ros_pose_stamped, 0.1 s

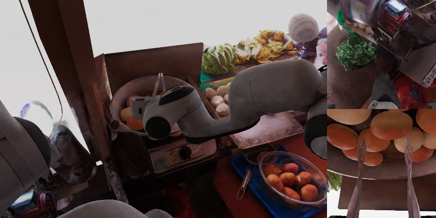R 536 138 316, 90 -18 -40, 19 98 -1, 58. L 154 512 408, 0 -1 -100, 75 -66 0, 78. Camera -242 279 983, 72 -15 -67, -20 -98 0
right_pose: {position: {x: 0.5355, y: 0.1379, z: 0.3162}, orientation: {x: 0.079, y: 0.833, z: -0.056, w: 0.545}}
right_gripper: {position: 0.0582}
left_pose: {position: {x: 0.1541, y: 0.5120, z: 0.4076}, orientation: {x: 0.911, y: 0.413, z: -0.001, w: 0.003}}
left_gripper: {position: 0.0780}

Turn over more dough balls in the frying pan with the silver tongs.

right_pose: {position: {x: 0.5641, y: 0.1391, z: 0.3450}, orientation: {x: 0.078, y: 0.892, z: -0.040, w: 0.444}}
right_gripper: {position: 0.0573}
